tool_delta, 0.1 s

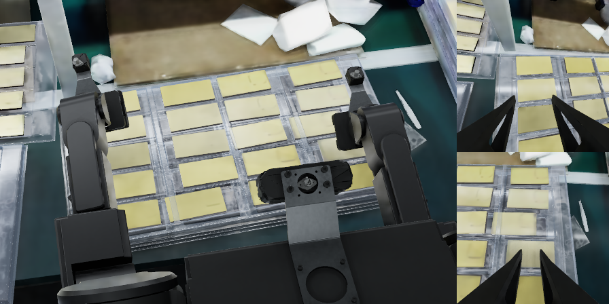R 224 1107 932, -12 81 57, 98 0 21, 29. L -233 1081 948, 3 77 63, 98 -16 15, 60. Camera 1170, 0 78 62, 100 0 0

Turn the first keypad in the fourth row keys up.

R490498515500499500502 L505500521499493499501
